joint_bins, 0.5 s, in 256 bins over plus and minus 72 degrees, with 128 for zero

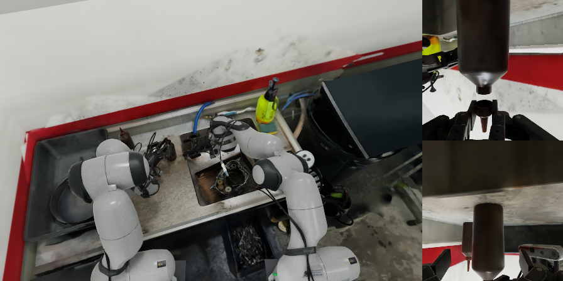R joints 9 64 22 -75 72 131 50, 648 200 86, -4 93 -38, -100 -4 1, 90. L joints 9 32 6 -134 -134 98 -13, 643 276 172, 86 -51 -1, 51 86 0, 25. Camera -93 42 1256, 56 0 -83, -2 -100 -1

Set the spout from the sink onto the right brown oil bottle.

128 128 128 128 128 128 128 255 128 128 128 128 128 128 128 0
